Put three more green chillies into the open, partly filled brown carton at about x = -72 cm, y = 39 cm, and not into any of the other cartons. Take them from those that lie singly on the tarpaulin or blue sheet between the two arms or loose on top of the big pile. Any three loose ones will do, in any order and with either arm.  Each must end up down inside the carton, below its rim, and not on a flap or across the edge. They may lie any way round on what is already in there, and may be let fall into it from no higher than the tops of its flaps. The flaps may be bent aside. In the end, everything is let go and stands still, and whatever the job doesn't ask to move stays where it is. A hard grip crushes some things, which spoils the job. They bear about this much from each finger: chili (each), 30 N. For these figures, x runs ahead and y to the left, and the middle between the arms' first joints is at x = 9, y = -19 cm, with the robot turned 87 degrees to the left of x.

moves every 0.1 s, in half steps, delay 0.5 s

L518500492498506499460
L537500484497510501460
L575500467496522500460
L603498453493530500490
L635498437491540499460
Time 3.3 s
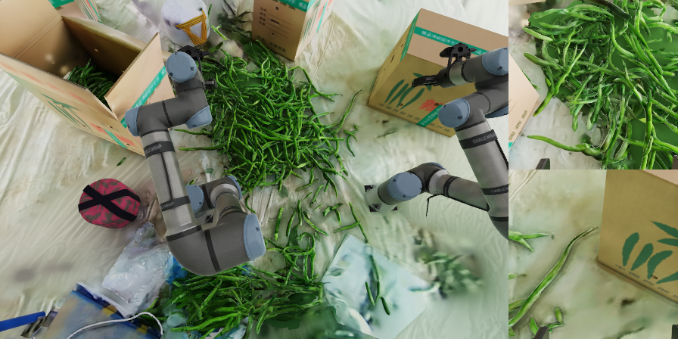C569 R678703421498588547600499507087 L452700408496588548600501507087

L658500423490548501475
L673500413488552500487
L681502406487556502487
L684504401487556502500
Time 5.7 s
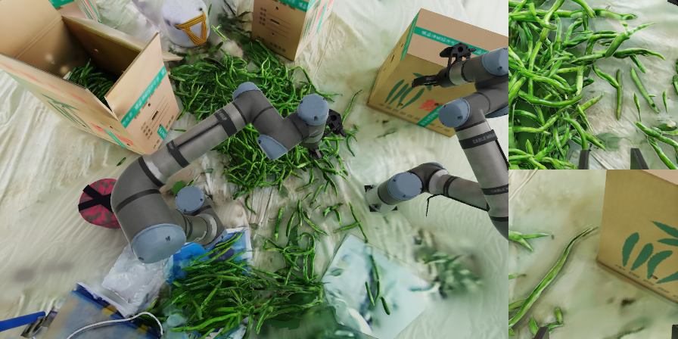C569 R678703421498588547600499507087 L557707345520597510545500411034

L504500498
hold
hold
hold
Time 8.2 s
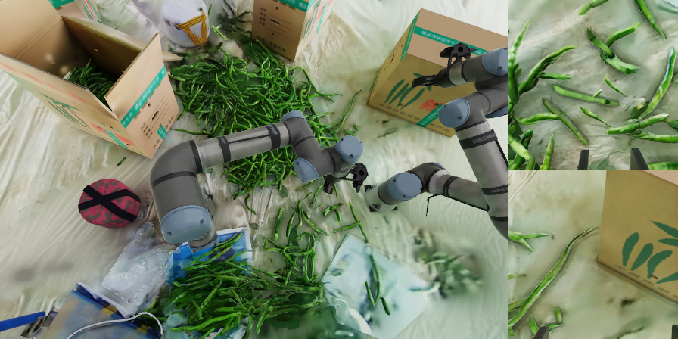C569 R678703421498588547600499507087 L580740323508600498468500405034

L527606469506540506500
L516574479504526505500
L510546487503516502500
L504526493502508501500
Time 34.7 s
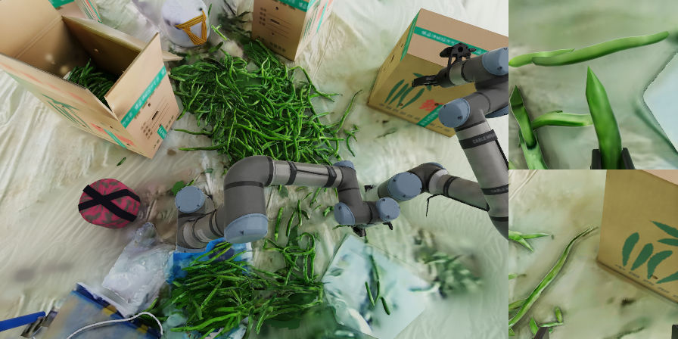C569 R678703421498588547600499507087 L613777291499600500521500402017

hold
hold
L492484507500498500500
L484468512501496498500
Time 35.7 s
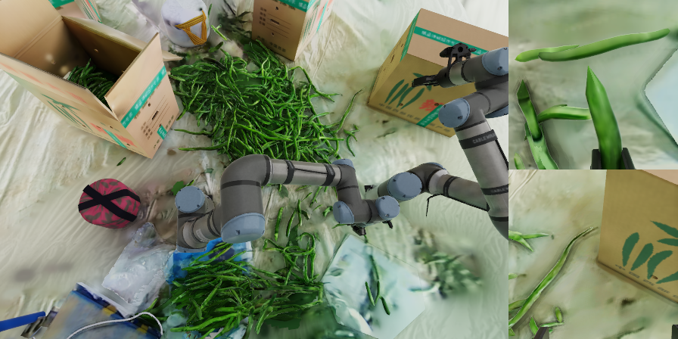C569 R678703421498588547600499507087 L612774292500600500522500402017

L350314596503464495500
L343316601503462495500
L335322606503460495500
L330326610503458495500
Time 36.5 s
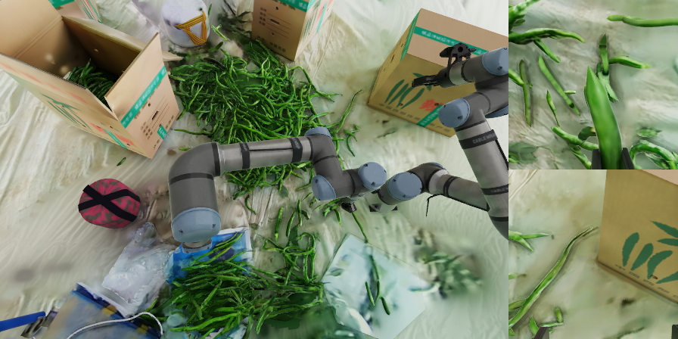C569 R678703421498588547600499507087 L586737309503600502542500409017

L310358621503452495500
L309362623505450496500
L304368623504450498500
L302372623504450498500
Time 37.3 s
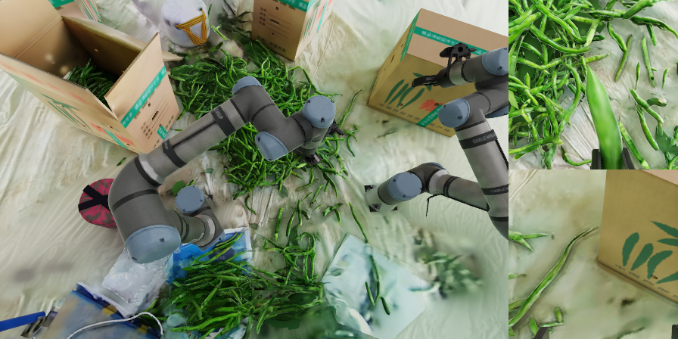C569 R678703421498588547600499507087 L543699338506600506573500432017

L287398624504450498500
L285404625504450498500
L283410624505450499500
L282416626505450499500
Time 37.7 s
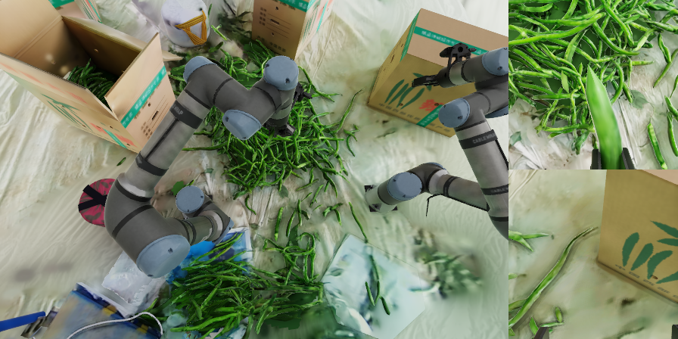C569 R678703421498588547600499507087 L518684354506599509586500448017

L279422627505450499500
L276428627505450499500
L272434627503452499500
L269438628503452499500
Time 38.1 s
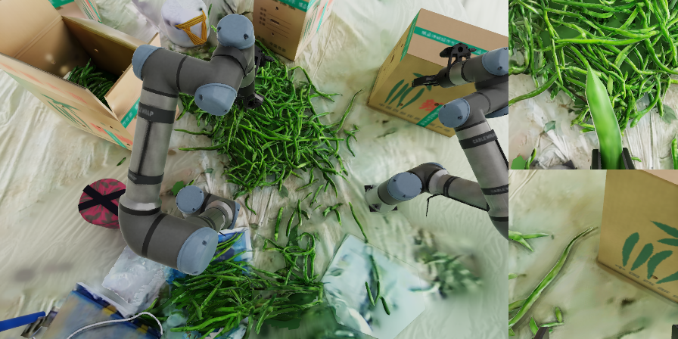C569 R678703421498588547600499507087 L496673368504599511594500465017

L266444626503452499500
L264448625503454499500
L262454621503454499500
L260458620503456499500
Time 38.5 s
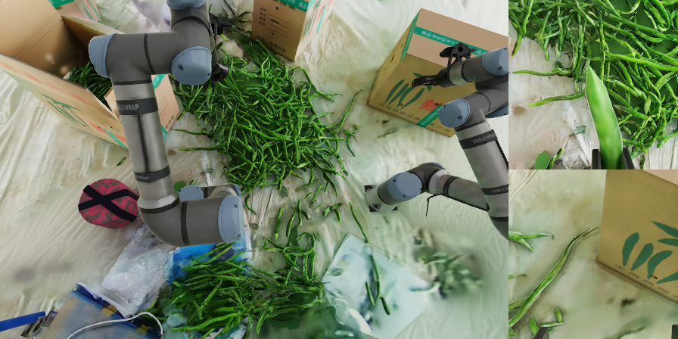C569 R678703421498588547600499507087 L467662385502599514599500488017

L257466616502458501500
L254472614502460501500
L251486608502464501500
L249498602502466501500
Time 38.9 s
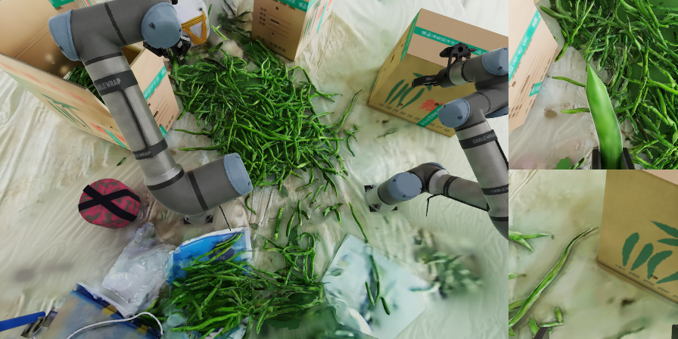C569 R678703421498588547600499507087 L439655400499599516600500508017

L253534595500468500500
L259566589500472500500
L289620577500476500500
L316662567500480500500
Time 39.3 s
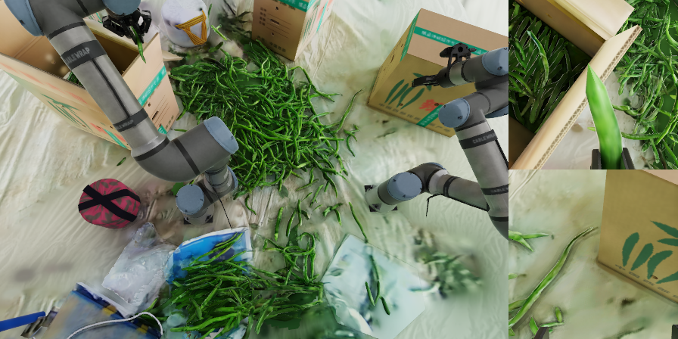C569 R678703421498588547600499507087 L411650415496599516597500525017

L365680549500486500500
L404684535500490500500
L442656520500494500500
L466628511
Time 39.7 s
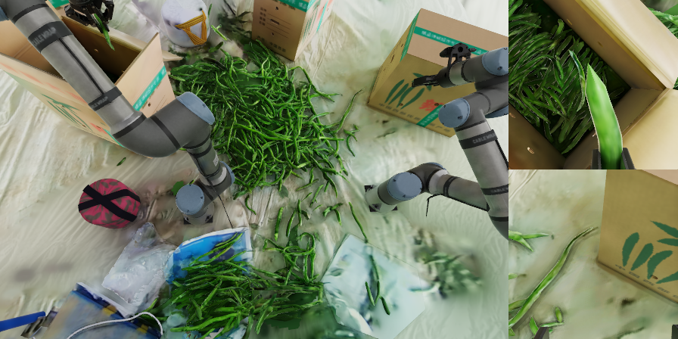C569 R678703421498588547600499507087 L382653426494599516592500538017

L483588506
L491554504
L495530501
L496514502
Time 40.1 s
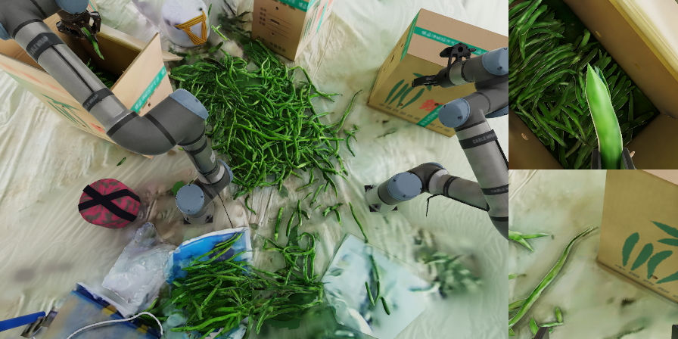C569 R678703421498588547600499507087 L363673433493599515590500544017

L497506501
L499504502
hold
hold
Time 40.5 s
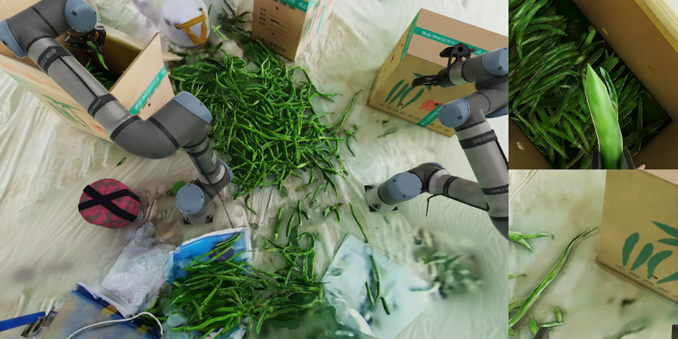C569 R678703421498588547600499507087 L360685434493599515589500545017

L499500502500500500517
L499498502500500500517
L499498502500500500517
L500498500500500500517
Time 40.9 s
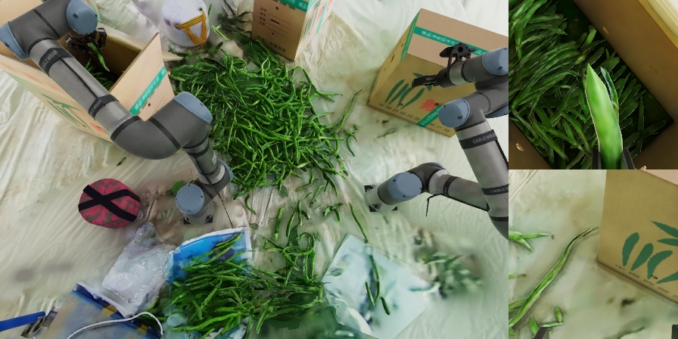C569 R678703421498588547600499507087 L360686434493599515589500545017

hold
hold
hold
hold
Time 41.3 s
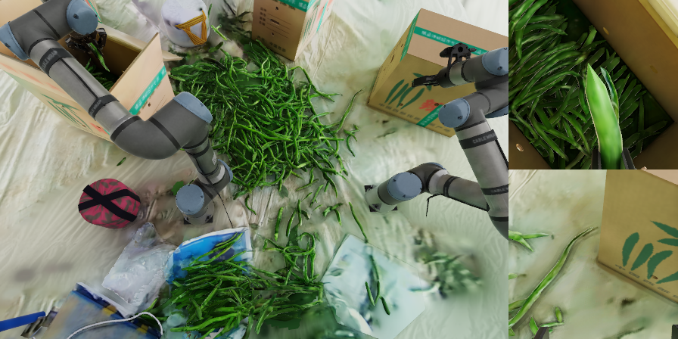C569 R678703421498588547600499507087 L360686434493599515589500545017

hold
L503482499
L508462498
L520426493
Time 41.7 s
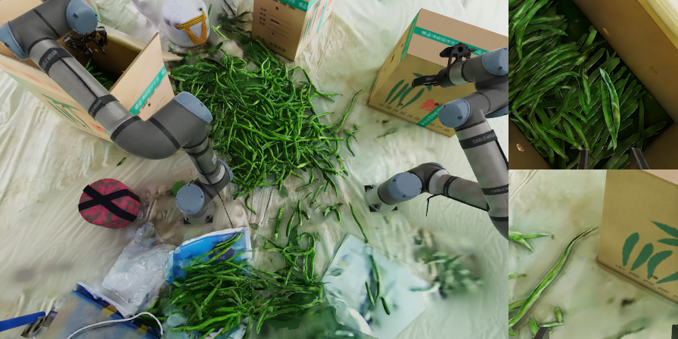C569 R678703421498588547600499507087 L360686434492599515589500545034

L532394488
L560366479
L585344468
L621352454
L650366444500502500500
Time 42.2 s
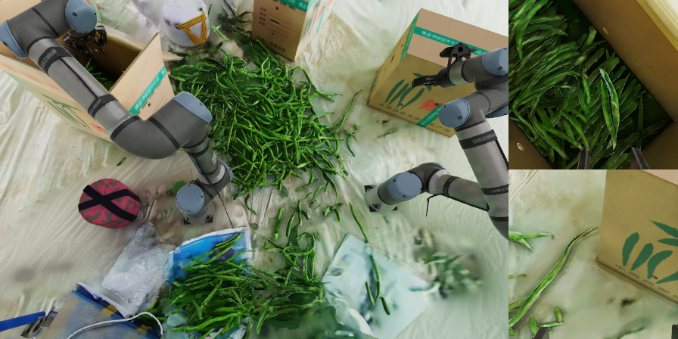C569 R678703421498588547600499507087 L360684434493599515589500545034

L677402434
L697430427502504501500
L709462426
L715486428500504500500
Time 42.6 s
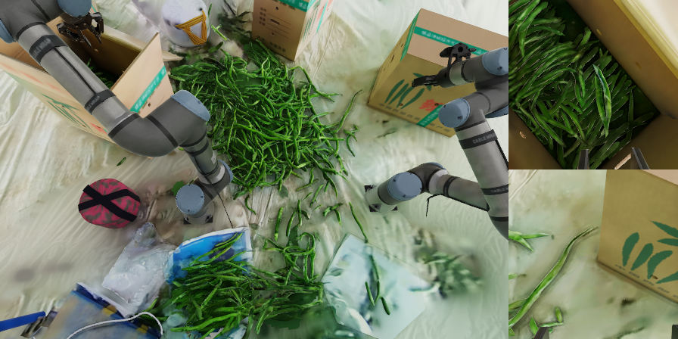C569 R678703421498588547600499507087 L366669432493599515589500545034

L719506432498506499500
L720518435
L720530440498506499500
L720536442498506499500
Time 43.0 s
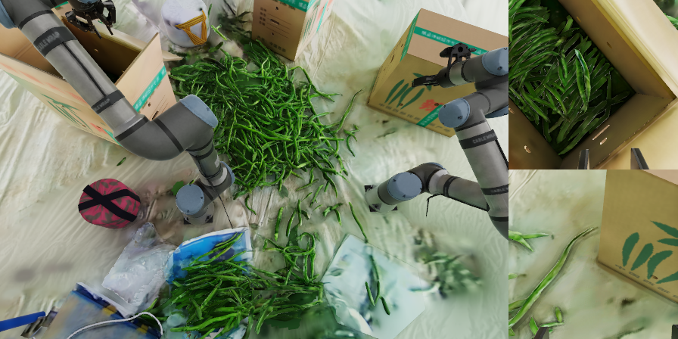C569 R678703421498588547600499507087 L386656425493599515590500545034

L720544447498506499500
L720548451498506499500
L720554454497506498500
L718558458497506498500
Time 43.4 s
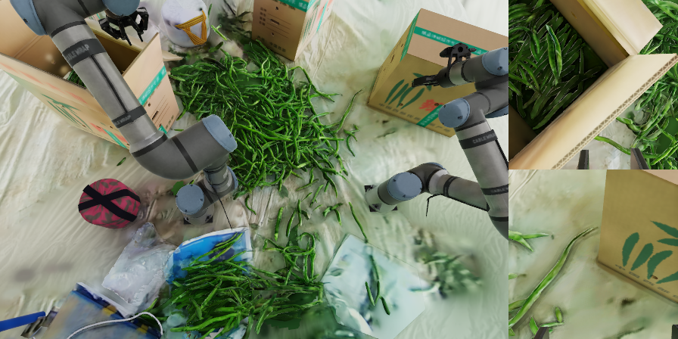C569 R678703421498588547600499507087 L412656417493599515590500543034

L720562459497506498500
L719564460497506498500
L717568459497506498500
L716572458496508500500
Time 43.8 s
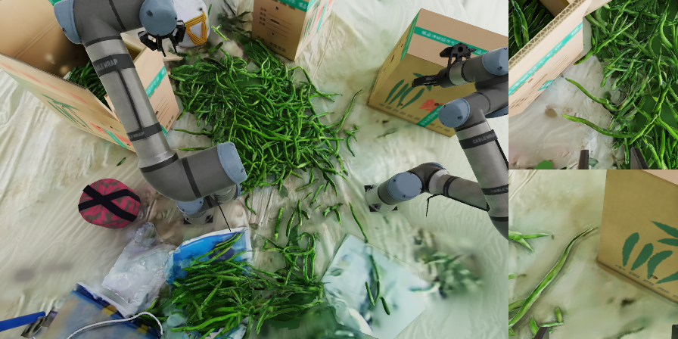C569 R678703421498588547600499507087 L439661411494599514591500540034

L713578455496508500500
L712582454496508500500
L711588451496508500500
L707592449497508498500
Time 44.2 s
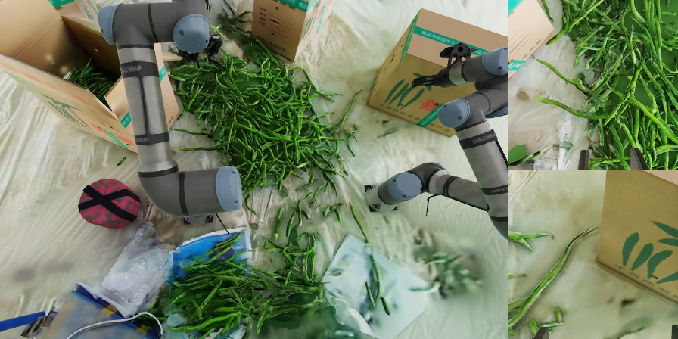C569 R678703421498588547600499507087 L462667407495599513592499538034

L705596445497506498500
L701600443495506497500
L699606439494506499500
L696610437494508499500
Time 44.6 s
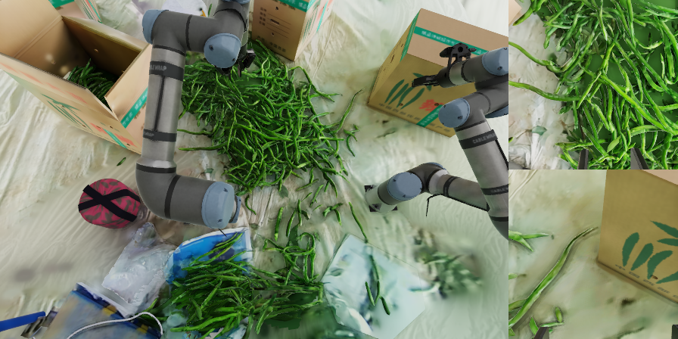C569 R678703421498588547600499507087 L491677402496599511594500535034

L693616434494508499500
L690620432494508499500
L684626429495508497500
L681630427495508497500
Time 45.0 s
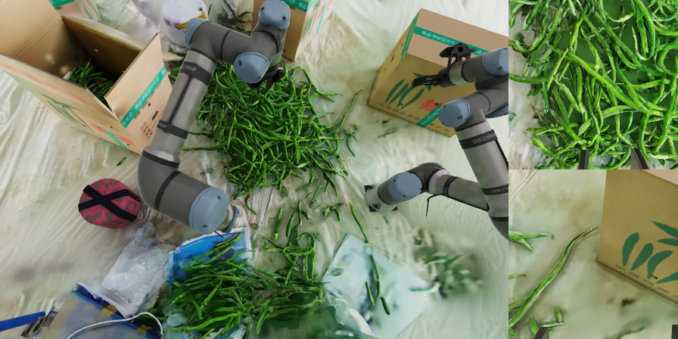C569 R678703421498588547600499507087 L516688396497600509595500533034

L676636426495508497500
L672642426494508499500
L668648429494508499500
L663652430494506499500
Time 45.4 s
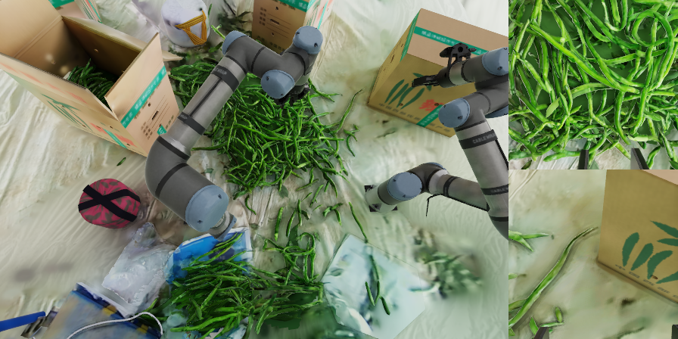C569 R678703421498588547600499507087 L539702389498600507596500530034

L656660433494506499500
L653664436494506499500
L644672438496506500500
L641676440497506498500
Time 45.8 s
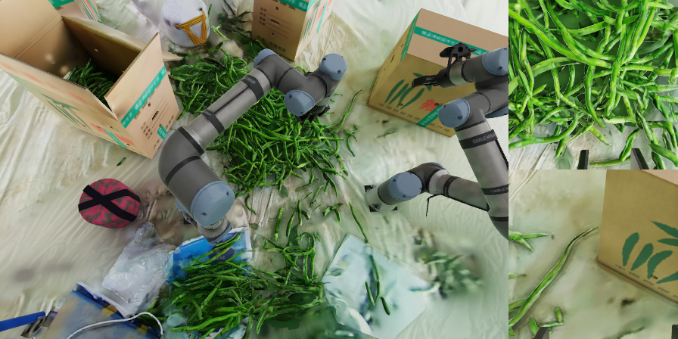C569 R678703421498588547600499507087 L560717380499600505596500526034

L626670446497504498500
L612660449
L588634459497504498500
L569610468
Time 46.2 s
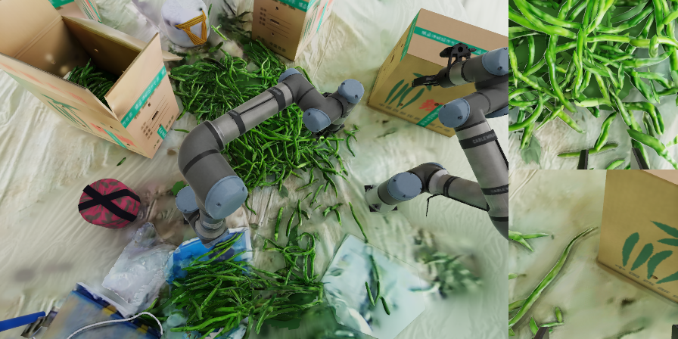C569 R678703421498588547600499507087 L579736373499600502597500524034

L545576478
L527548485
L515526490
L507514495
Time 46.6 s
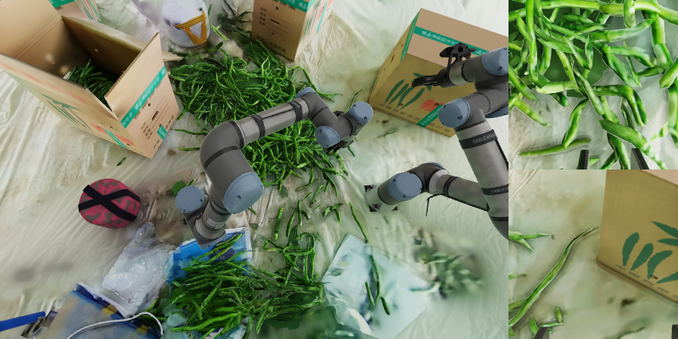C569 R678703421498588547600499507087 L595756367500600501598500522034

L505508496
L501504498
hold
hold
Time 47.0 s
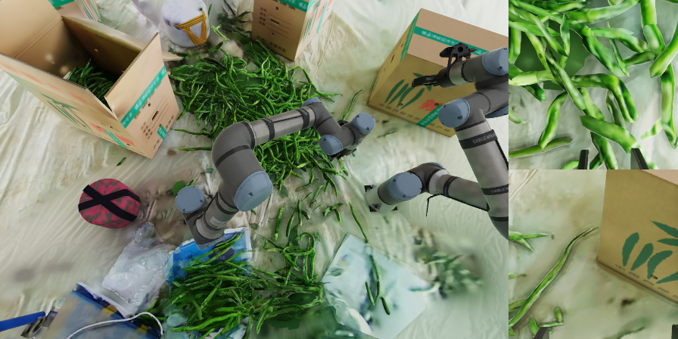C569 R678703421498588547600499507087 L602766364501600500598499521034

hold
hold
hold
hold
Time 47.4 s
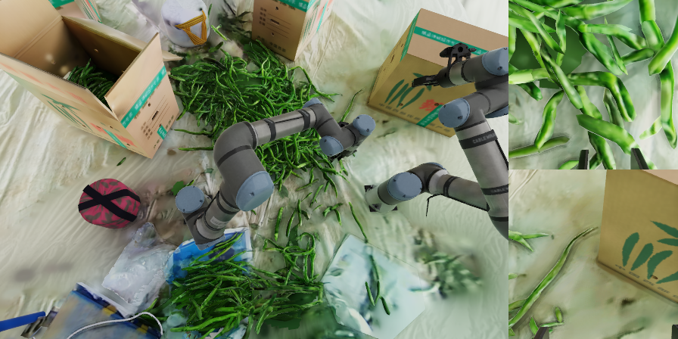C569 R678703421498588547600499507087 L602768363501600500598499521034

L517510507
L532522512
L563550523
L589576530
L603600534
L609618535
L595620532
L577618526
L554598518
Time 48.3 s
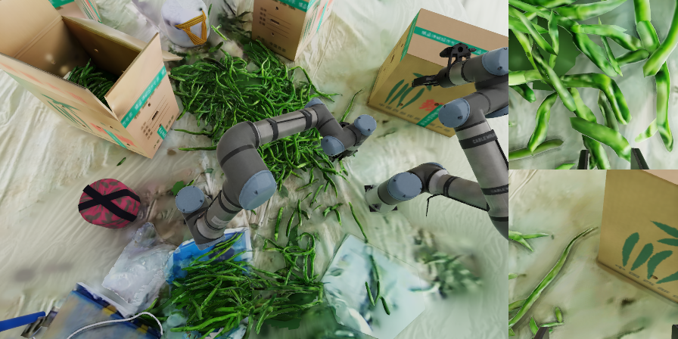C569 R678703421498588547600499507087 L604769364501600500598499521034

L535582511
L520556505
L512536503
L506520501
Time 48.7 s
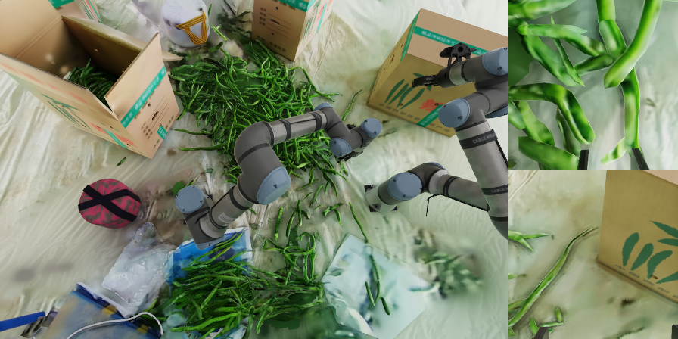C569 R678703421498588547600499507087 L618783369501600500598499521034

L504512500
L503506499
L503504499
L503504499
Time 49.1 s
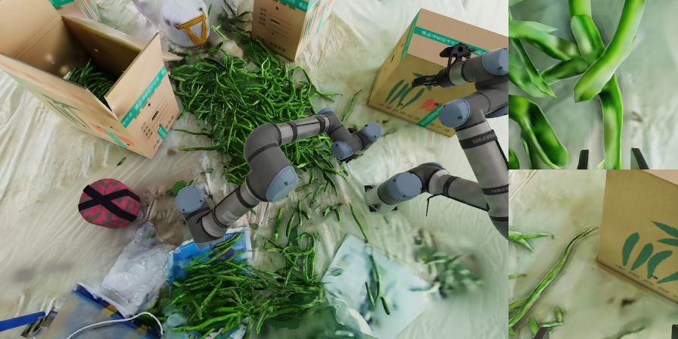C569 R678703421498588547600499507087 L622793370501600500598499521034

hold
hold
hold
hold
